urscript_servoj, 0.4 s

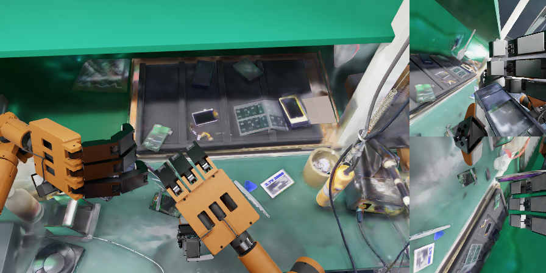R joints 100 -87 -131 -94 29 -11 -37, 378 39 158, 27 8 -96, -93 26 -25, 85, tips -132 -41 141, -189 -138 129, -165 -167 127, -139 -192 114. L joints -138 -72 -63 38 -137 -128 -32, 446 178 245, 55 -56 -62, 9 -70 71, 35, tips -130 58 131, -157 125 115, -102 125 123, -78 148 112. Camera 66 14 938, 54 -3 -84, -6 -100 0
servoj([1.7532, -1.5171, -2.2928, -1.6372, 0.5004, -0.1941, -0.6443]) # right
rq_move(66) # right
set_thumb([-0.132, -0.041, 0.141]) # right
set_index([-0.189, -0.138, 0.129]) # right
set_middle([-0.165, -0.167, 0.127]) # right
set_ring([-0.139, -0.192, 0.114]) # right
servoj([-2.4007, -1.2575, -1.0975, 0.6566, -2.3955, -2.2332, -0.5591]) # left
rq_move(181) # left
set_thumb([-0.130, 0.058, 0.131]) # left
set_index([-0.157, 0.125, 0.115]) # left
set_middle([-0.102, 0.125, 0.123]) # left
set_ring([-0.078, 0.148, 0.112]) # left

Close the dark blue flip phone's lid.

servoj([1.6461, -1.6064, -2.3501, -1.5428, 0.4215, -0.3574, -0.7166]) # right
rq_move(68) # right
set_index([-0.189, -0.137, 0.129]) # right
servoj([-2.4255, -1.2459, -1.0697, 0.6352, -2.4013, -2.2486, -0.5275]) # left
rq_move(184) # left
set_index([-0.158, 0.126, 0.115]) # left
set_ring([-0.077, 0.148, 0.112]) # left
